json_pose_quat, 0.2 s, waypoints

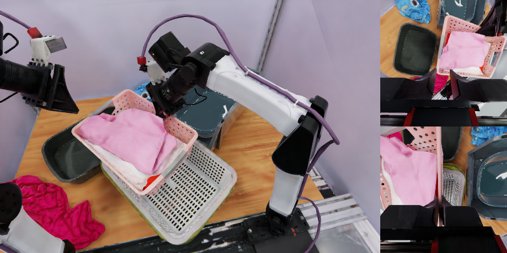R 303 -3 268, 35 51 -78, 60 -76 -23, 5. L 309 214 357, 37 -56 -74, -65 -73 23, 38. Camera -121 -3 717, 63 -14 -76, -21 -98 0
{"right": {"position": [0.303, -0.003, 0.268], "rotation": [0.206, -0.903, -0.276, -0.256], "gripper": 0.005}, "left": {"position": [0.309, 0.214, 0.357], "rotation": [0.223, 0.884, -0.295, 0.285], "gripper": 0.038}}

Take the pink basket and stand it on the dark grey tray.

{"right": {"position": [0.287, 0.009, 0.273], "rotation": [0.243, -0.889, -0.313, -0.228], "gripper": 0.000}, "left": {"position": [0.312, 0.212, 0.357], "rotation": [0.225, 0.883, -0.295, 0.288]}}
